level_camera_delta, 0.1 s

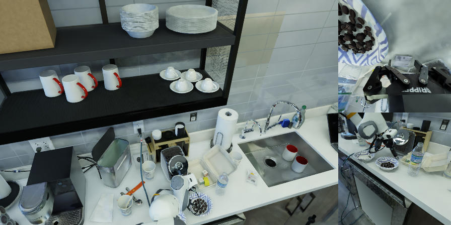R 119 1271 816, 23 84 49, -91 0 42, 81. Camera 1287, 0 63 78, 100 0 0

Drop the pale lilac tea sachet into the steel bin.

R503508508501500499499
